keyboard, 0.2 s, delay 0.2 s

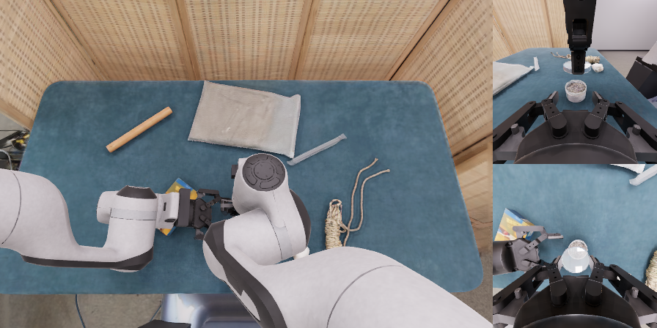R 0 755 150, -8 100 -1, 100 8 1, 56. L -49 813 154, 92 40 1, 1 0 -100, 72. Camera 860, 0 93 36, 100 0 0

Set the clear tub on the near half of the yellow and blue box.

R> f2 s1 l2 x40 L> a1 f3 j1 x1
